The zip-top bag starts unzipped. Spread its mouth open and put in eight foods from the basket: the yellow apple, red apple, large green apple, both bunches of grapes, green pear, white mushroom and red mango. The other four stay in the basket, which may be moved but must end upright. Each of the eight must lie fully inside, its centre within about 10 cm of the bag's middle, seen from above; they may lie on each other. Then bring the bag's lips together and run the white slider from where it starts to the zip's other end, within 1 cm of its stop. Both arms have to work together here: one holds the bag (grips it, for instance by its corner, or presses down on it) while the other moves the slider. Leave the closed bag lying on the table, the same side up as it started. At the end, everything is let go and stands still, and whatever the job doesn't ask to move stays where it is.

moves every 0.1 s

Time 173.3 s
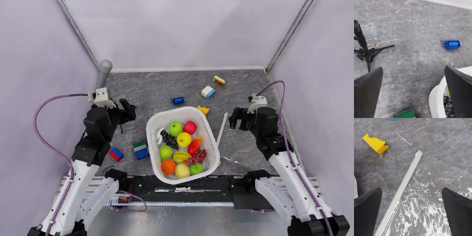C560 R567671349487550586599512508085 L438646349502528596598479504084

L512504502498506505472
L524508504495512511472
L534511506493517515480
L536510507493519519500
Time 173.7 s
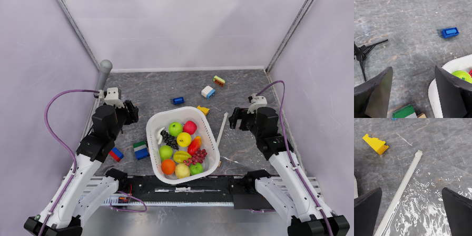C560 R567671349487550586599512508085 L445652350511537592599487493056

L533503508495519519500
L533493508498519518500
L534490508499520518500
L536490508499521518500
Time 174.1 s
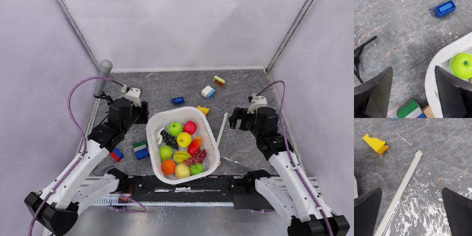C560 R567671349487550586599512508085 L456657353521548585596504474056

L536493508498522518500
L535496508497522518500
L536496507497522517500
L537496507497522517500
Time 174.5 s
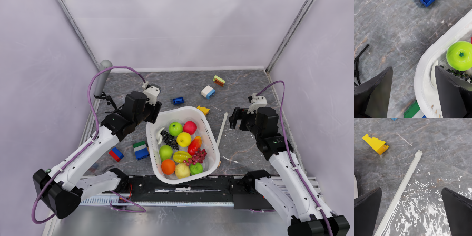C560 R567671349487550586599512508085 L467661355527559576587518454056

L538497506497523517500
L538497507496523517500
L538498506495523517500
L538499506495523517500
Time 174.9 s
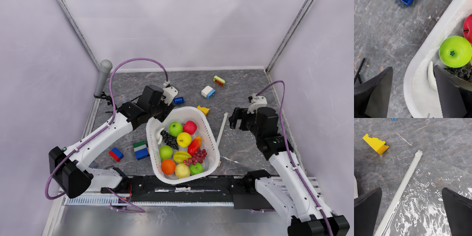C560 R567671349487550586599512508085 L479664358531570565571528436056

L538500505495523517500
L536501504494524517500
L534501503494522516500
L529499502495520514500
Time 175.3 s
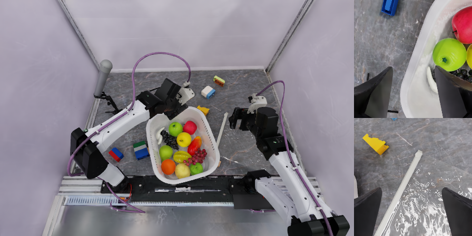C560 R567671349487550586599512508085 L490667360530579553552533421056

L524498500496518512500
L515495498497513508500
L512494499498511507500
L511494499498510506500
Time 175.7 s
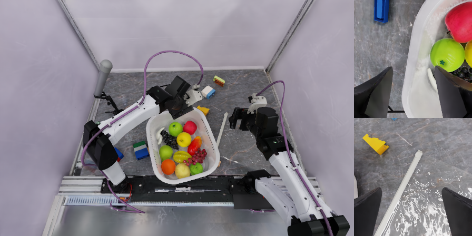C560 R567671349487550586599512508085 L495669361528584546539534414056

L513493500499509505500
L514494500499509504500
L512495499498508504500
L512493500498508504500
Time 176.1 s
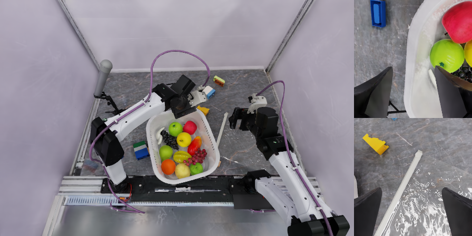C560 R567671349487550586599512508085 L498670361526587542532534411056

L512493500499508503500
L510493499499507502500
L507493497499506501500
L505491498500504500500
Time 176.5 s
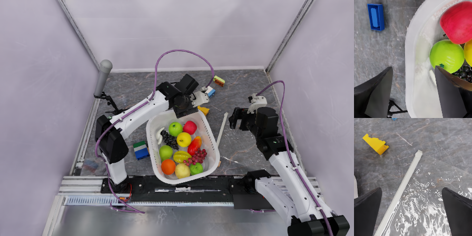C560 R567671349487550586599512508085 L500671361525588540527533410056

L505490499500503499500
L505490499501503499500
L505490499501503499500
L505491499
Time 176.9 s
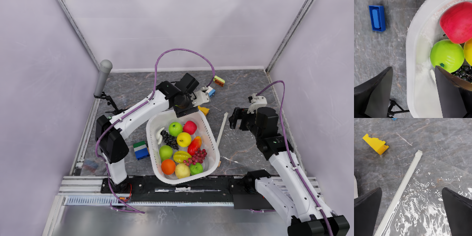C560 R567671349487550586599512508085 L500669361526588540526534409056

L503495499
L501498499
hold
hold
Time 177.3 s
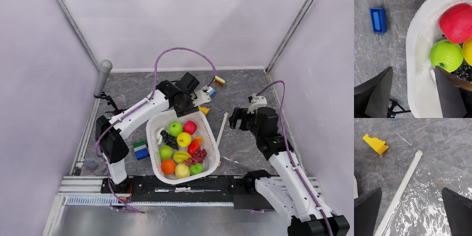C560 R567671349487550586599512508085 L501668361527588540524534409056

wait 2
L501511505
L502519508
L502520509
L502525509
